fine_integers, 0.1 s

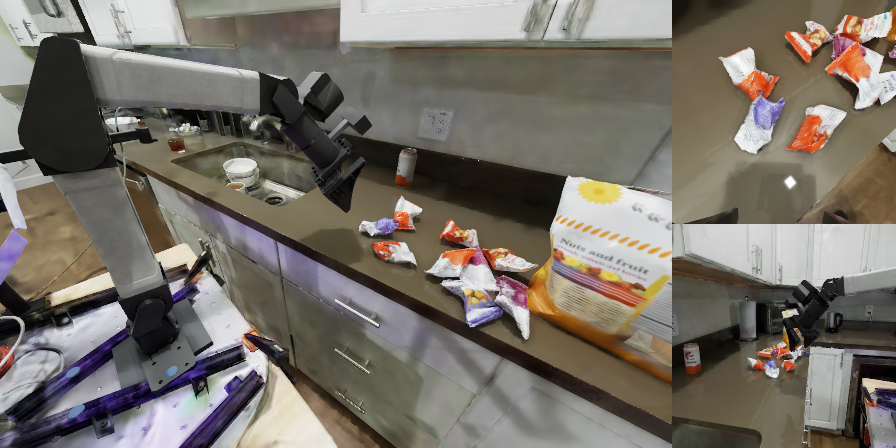R 400 -75 145, 57 -32 -76, -49 -87 0, 73. Camera 49 -423 418, 58 59 -57, 72 -69 1
40020,-7491,14526,27002,-7001,10050,7323

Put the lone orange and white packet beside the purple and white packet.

43514,-11788,10620,24759,-11209,8935,7324
